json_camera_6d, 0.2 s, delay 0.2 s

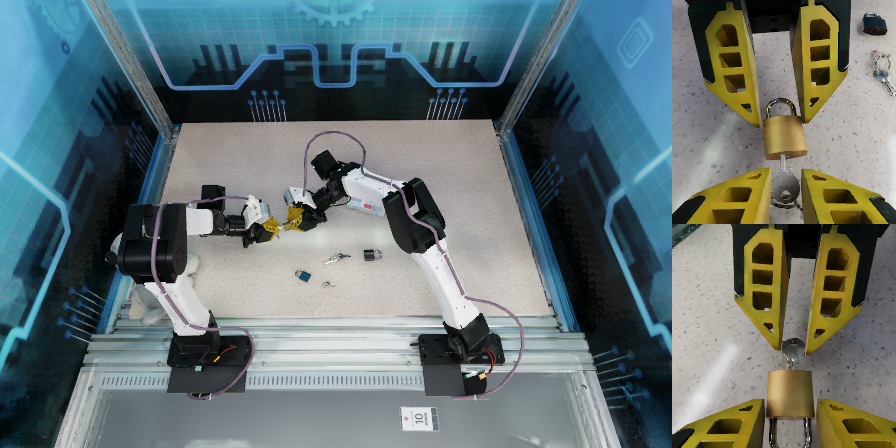R -120 -3 1038, -78 56 29, -37 -78 50, 23. L -170 11 1031, 86 5 51, 26 82 -51, 14. Camera 946, -1 -51 -86
{"right": {"position": [-0.120, -0.003, 1.038], "rotation": [-0.508, -0.281, -0.814, -0.375, -0.779, 0.502], "gripper": 0.023}, "left": {"position": [-0.170, 0.011, 1.031], "rotation": [0.443, -0.570, -0.692, 0.258, 0.820, -0.511], "gripper": 0.014}}

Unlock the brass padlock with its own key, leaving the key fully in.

{"right": {"position": [-0.121, -0.004, 1.040], "rotation": [-0.502, -0.285, -0.816, -0.366, -0.785, 0.499], "gripper": 0.000}, "left": {"position": [-0.173, 0.018, 1.035], "rotation": [0.459, -0.588, -0.666, 0.271, 0.806, -0.526], "gripper": 0.000}}
